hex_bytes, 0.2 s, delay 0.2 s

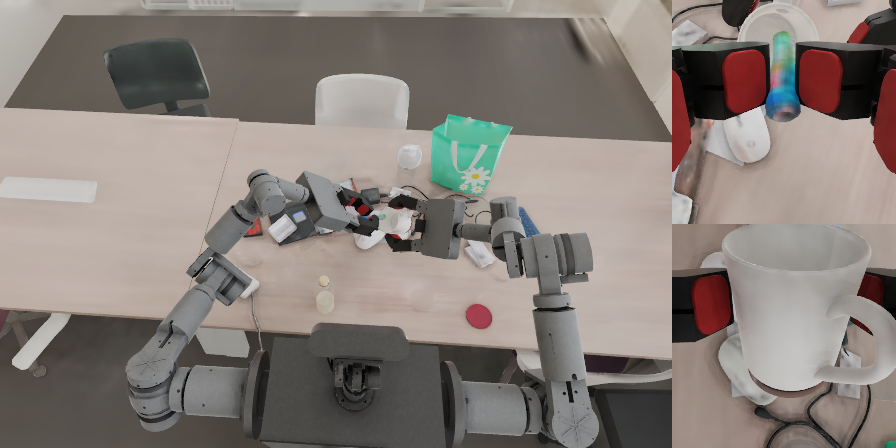R 189 1208 770, -56 65 51, 13 -54 83, 64. L 114 1121 738, 69 69 21, 31 -2 -95, 2. Camera 1364, 0 84 54, 100 0 0

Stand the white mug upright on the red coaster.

8008008008008008008058098057FD800800800FFF
